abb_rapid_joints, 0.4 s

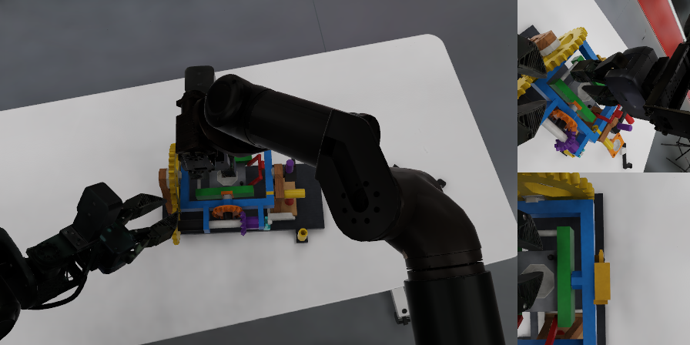R joints 73 -178 -48 -59 169 31 -57, 523 -11 152, 6 -5 -100, -14 -99 4, 24. L joints -79 69 -86 -128 83 34 6, 447 78 228, 45 -62 -64, -81 -59 0, 27. Camera 149 -28 1099, 36 -7 -93, -18 -98 0
T_ROB_R: MoveAbsJ [72.7,-177.7,-47.7,-59.3,169.1,31.3,-56.7], vmax, fine, tool0;
T_ROB_R: g_MoveTo 24.3;
T_ROB_L: MoveAbsJ [-79.4,69.4,-86.2,-128.5,82.8,34.5,6.3], vmax, fine, tool0;
T_ROB_L: g_MoveTo 26.6;

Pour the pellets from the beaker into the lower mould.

T_ROB_R: MoveAbsJ [68.4,-176.2,-49.2,-62.1,166.3,31.9,-59.8], vmax, fine, tool0;
T_ROB_R: g_MoveTo 23.1;
T_ROB_L: g_MoveTo 28.3;
